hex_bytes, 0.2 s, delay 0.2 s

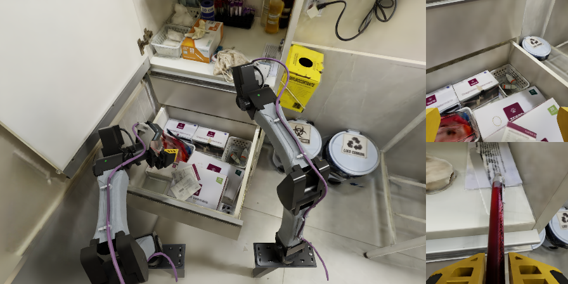R 155 571 620, 37 48 79, 92 -6 -40, 13. L -167 638 437, 72 35 60, 64 -1 -76, 91. Camera 590, -1 83 56, 100 2 0

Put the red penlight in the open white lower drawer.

64C745729A60794677E8B800800800800800800008
